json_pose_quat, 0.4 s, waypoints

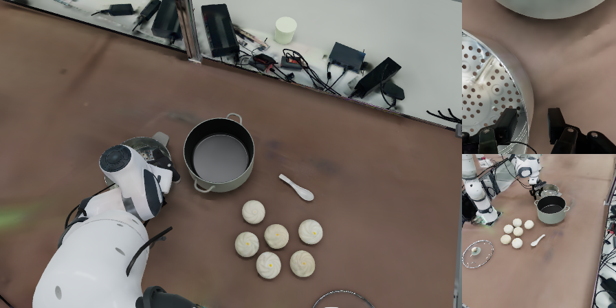R 350 354 60, -1 0 -100, -51 -86 0, 39. Camera 253 40 953, 34 13 -93, 34 -94 -1
{"arm": {"position": [0.350, 0.354, 0.060], "rotation": [0.001, 0.965, -0.264, -0.004], "gripper": 0.039}}

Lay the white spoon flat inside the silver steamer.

{"arm": {"position": [0.356, 0.339, 0.136], "rotation": [0.001, 0.975, -0.221, -0.003]}}
